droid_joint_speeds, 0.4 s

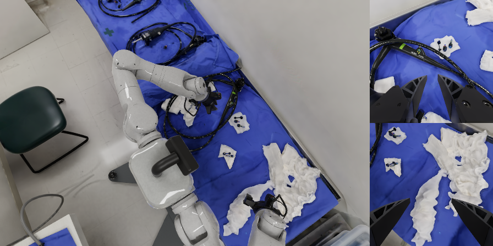R joints 105 -36 -130 -137 95 28 6, 288 -298 167, 34 22 -91, 53 -85 -1, 89. L joints 24 -11 -3 -123 -90 43 18, 401 216 101, 43 -26 -86, -53 -85 -1, 34. Camera 0 -128 1301, 16 27 -95, 86 -51 0

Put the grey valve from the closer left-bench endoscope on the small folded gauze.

[0.00, 0.00, 0.00, 0.00, 0.00, 0.00, 0.00, 0.00, -0.03, 0.28, -0.05, 0.36, -0.22, -0.13, -0.04, 0.63]
